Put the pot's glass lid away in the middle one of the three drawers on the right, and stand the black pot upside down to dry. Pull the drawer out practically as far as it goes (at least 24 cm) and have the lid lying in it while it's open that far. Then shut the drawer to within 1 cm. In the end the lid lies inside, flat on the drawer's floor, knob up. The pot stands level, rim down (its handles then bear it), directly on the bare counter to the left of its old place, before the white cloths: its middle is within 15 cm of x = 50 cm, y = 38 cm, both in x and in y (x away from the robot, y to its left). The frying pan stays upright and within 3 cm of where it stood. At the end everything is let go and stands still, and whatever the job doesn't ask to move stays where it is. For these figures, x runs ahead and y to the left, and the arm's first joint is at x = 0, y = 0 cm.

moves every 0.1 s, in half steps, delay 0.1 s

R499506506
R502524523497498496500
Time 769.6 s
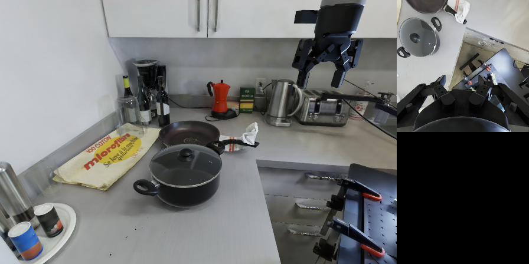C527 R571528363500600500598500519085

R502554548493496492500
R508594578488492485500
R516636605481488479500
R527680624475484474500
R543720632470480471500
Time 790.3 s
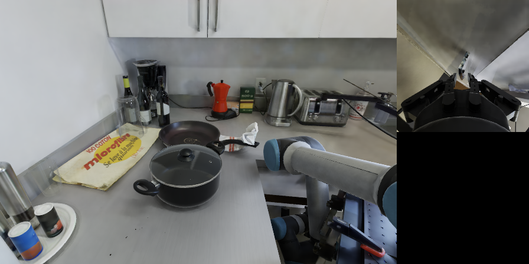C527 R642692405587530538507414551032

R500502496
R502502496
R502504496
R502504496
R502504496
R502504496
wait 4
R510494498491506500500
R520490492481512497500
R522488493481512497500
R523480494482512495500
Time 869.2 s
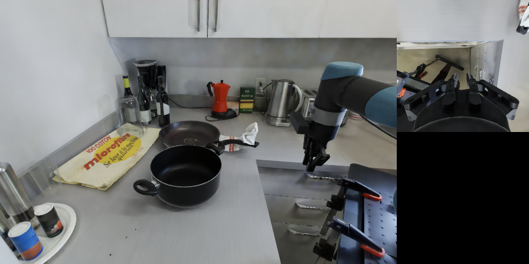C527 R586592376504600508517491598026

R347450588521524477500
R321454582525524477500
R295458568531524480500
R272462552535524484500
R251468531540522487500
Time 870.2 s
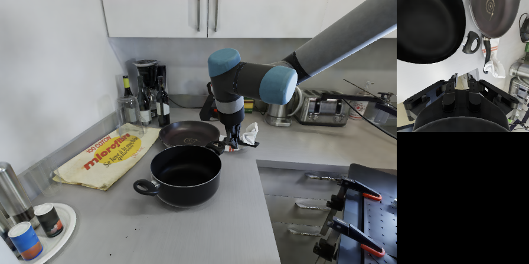C527 R529581391524591534535460585026

R305498432534510508500
R300502412537508512500
R300506394537508515500
R292508372539508520500
R292510354538506522500
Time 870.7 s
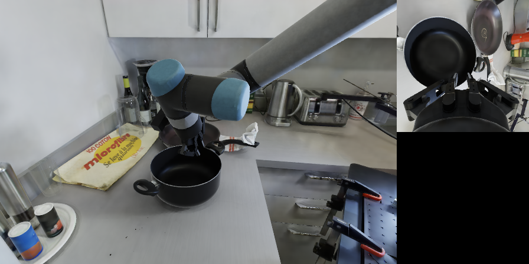C527 R497580380522584550541446573026

R304512342537506525500
R323514340534504526500
R348516349530502524500
R374514364525502522500
R402512388520500519500
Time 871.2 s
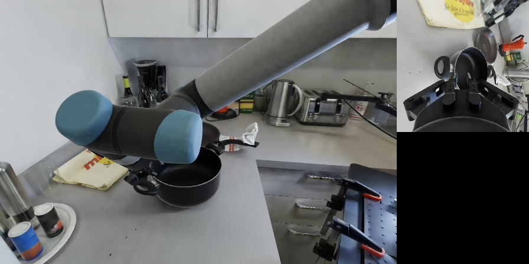C527 R469582357514576564550439561026

R433510416513500514500
R458508445509500509500
R475506469504500505500
R488504485
R493502492
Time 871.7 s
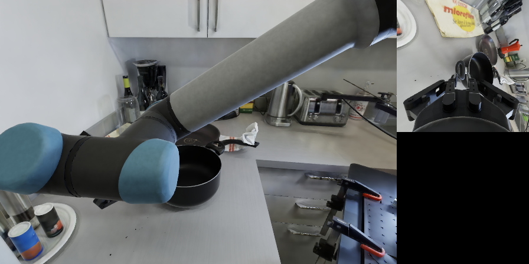C527 R459583345509572569554439557026

R496502495
hold
hold
hold
hold
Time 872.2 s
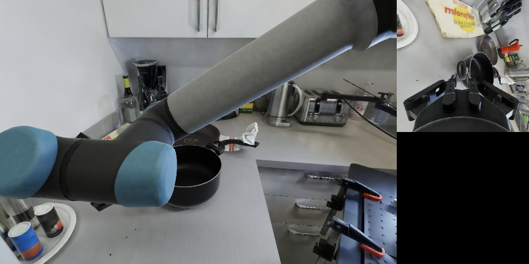C527 R458583344509572569555438557026

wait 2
R498510504511500492507
R497522505520500483507
R497522505520500483507
R495528504525500477516
R495534504529500474512
R495534504529498474509
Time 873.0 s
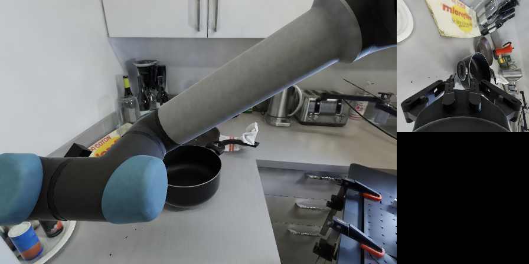C527 R458586345514565575550430551032

R495536504531498473517
R495538506533498470512
R495536506531498473508
R499534515529500474508
R503530521525500477500
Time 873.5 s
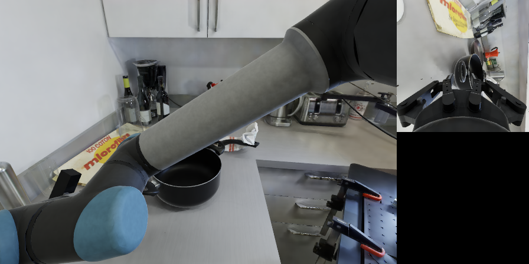C527 R457592346522549584538416539047

R506526528522500480500
R507524530519500480500
R508520529517500484500
R510518530514500487500
R510516530510500489500
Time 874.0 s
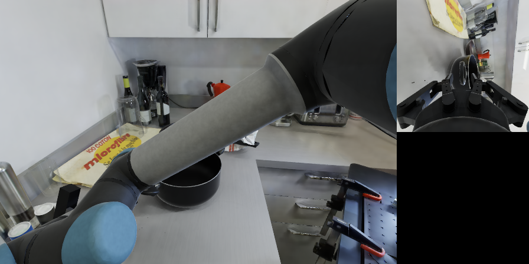C527 R458596350526537589529409529049

R509514527509500491500
R509512527506500492500
R508510524505500494500
R507508522505500494500
R507508522505500496500
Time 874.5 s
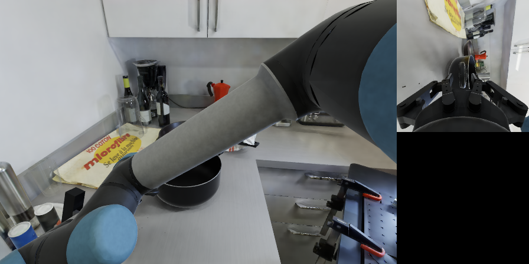C527 R459598353527531591525406525049

R507508517
R505506516504500497493
R506506514502500496493
R506506514501500498493
R507506513
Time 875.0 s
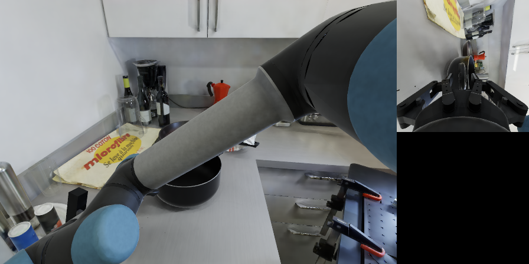C527 R460598355528529592523405523047

R507506513
R507506513
R505504512
R505504512501502498500
R505502512
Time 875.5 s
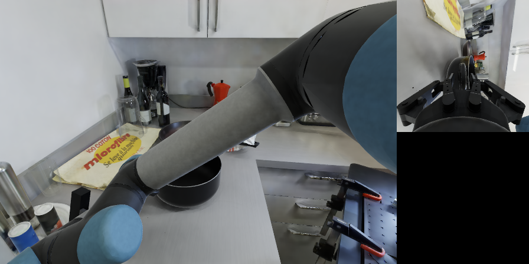C527 R460599357528529592523405523042

R505504512
R505502512
R504502511
R504502511
R506504510
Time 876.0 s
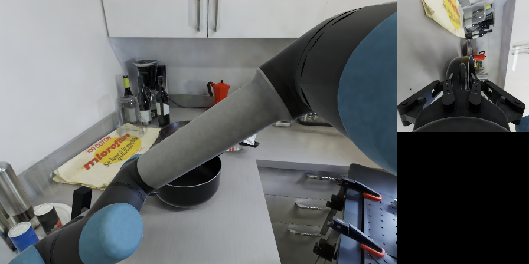C527 R461599358528528592522405522042

R506504510
R504504509
R505504507501500498460
R504502506501500498460
R504502505501500498460
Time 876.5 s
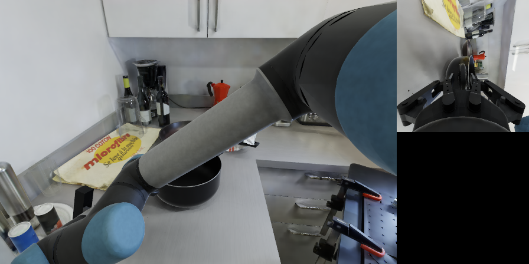C527 R461600359528528592522405522042

R503502504
R503502504500500500466
R504502502500500500477
R502502501500500500476
R502500501500500500476
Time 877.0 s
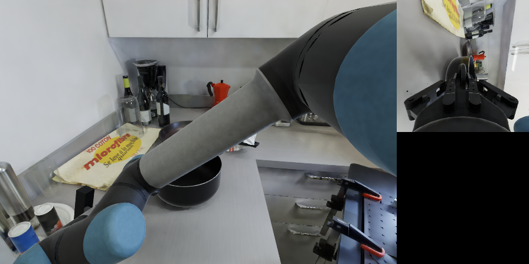C527 R461600359528527592522405522024

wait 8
R501488498
R499476497
R499464497
R497454496
R496452498
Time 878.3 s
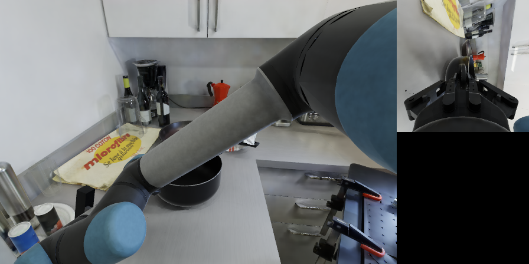C527 R462599359529527592521405522024

R495446497498500504490
R495442497
R493438496497500505490
R493436496497500505490
R493440496497498505490
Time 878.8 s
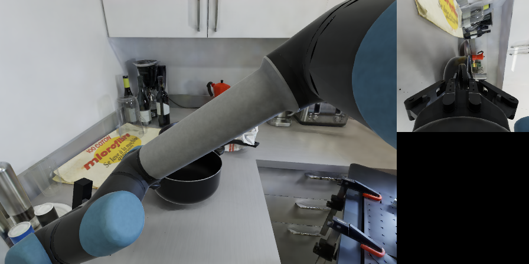C527 R462594359529528592521405523024

R496440495496498507490
R496438495496498507490
R496436494495496509490
R496434494494496508490
R496440494494496508490
